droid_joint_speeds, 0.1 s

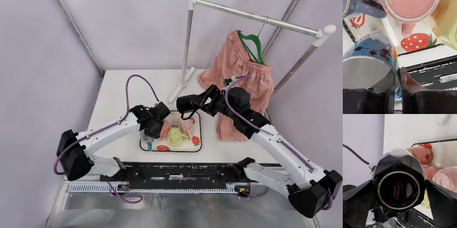R joints 29 58 50 -14 -10 58, 271 -83 278, 70 61 -37, 6 -56 -82, 78. L joints -49 81 62 -59 -9 -30, 169 122 128, 24 -6 -97, -32 -95 -2, 6. Camera -112 16 856, 49 3 -87, 1 -100 -3

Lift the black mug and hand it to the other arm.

[0.03, 0.02, 0.01, -0.02, 0.02, 0.01, 0.55, 0.03, -0.01, -0.08, 0.08, 0.04, 0.03, 1.00]
